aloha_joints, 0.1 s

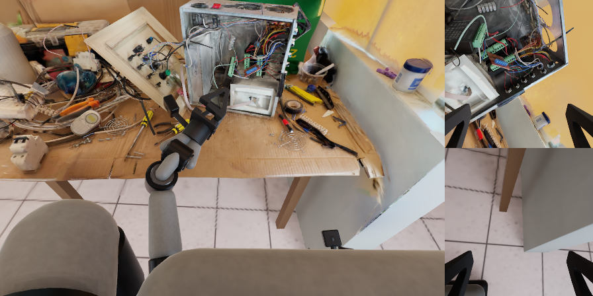R joints 56 21 9 -122 -4 16 0, 301 -272 -250, 73 -15 -67, 0 -98 22, 89. L joints 27 -4 1 -135 64 40 -12, 539 63 147, 81 -51 28, -44 -23 87, 89. Torso joints 560. Base. Camera 63 59 479, 68 0 -73, 1 -100 1
[0.464, -0.069, 0.014, -2.349, 1.114, 0.698, -0.209, 0.99, 0.971, 0.370, 0.163, -2.135, -0.072, 0.284, 0.007, 0.99, 0.560, 0.000, 0.000, 0.000]

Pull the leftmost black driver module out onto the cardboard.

[0.464, -0.069, 0.014, -2.349, 1.114, 0.698, -0.209, 0.99, 0.971, 0.370, 0.163, -2.135, -0.072, 0.284, 0.007, 0.99, 0.560, 0.010, 0.001, 0.000]
